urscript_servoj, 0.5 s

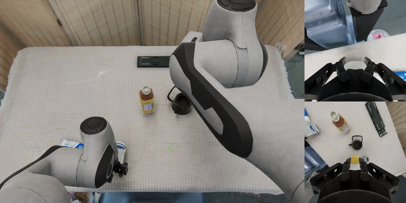R joints -18 -7 22 -128 3 121 -97, 504 -212 271, 0 0 -100, 81 -59 0, 28. L joints 48 -6 -74 -162 -18 141 142, 257 127 50, -31 4 -95, 27 96 -4, 65. Camera 209 -41 855, 39 -1 -92, -6 -100 -2
servoj([-0.3147, -0.1143, 0.3835, -2.2295, 0.0473, 2.1200, -1.6854]) # right
rq_move(170) # right
servoj([0.8340, -0.1127, -1.2871, -2.8230, -0.3167, 2.4563, 2.4807]) # left
rq_move(61) # left

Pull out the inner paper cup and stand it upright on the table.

rq_move(255) # right
servoj([0.7247, -0.2648, -1.2311, -2.8334, -0.4344, 2.3500, 2.5619]) # left
